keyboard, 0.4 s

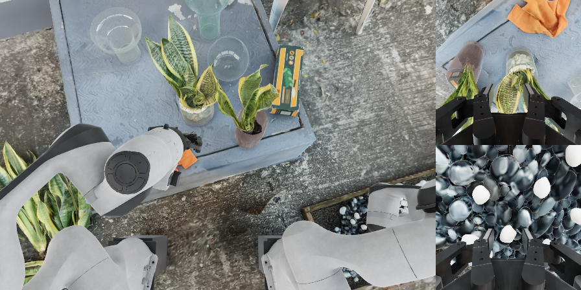R 613 1333 -8, -10 99 -2, 28 1 -96, 40. L -103 738 232, 14 87 47, -96 0 29, 42. Camera 1406, -2 96 26, 100 2 0

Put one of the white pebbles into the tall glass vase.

R> f1 L> a9 s7 k3 e1 j3
